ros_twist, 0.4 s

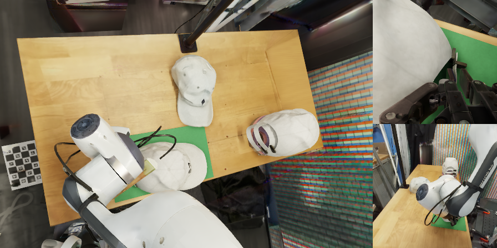R 338 139 30, -33 -49 -81, -70 70 -14, 11. Camera 383 292 886, 19 -35 -92, 15 -91 38

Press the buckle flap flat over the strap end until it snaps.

twist: {linear: {x: -0.006, y: 0.008, z: 0.045}, angular: {x: 0.00, y: -0.01, z: 0.01}}
gripper: {position: 0.011}
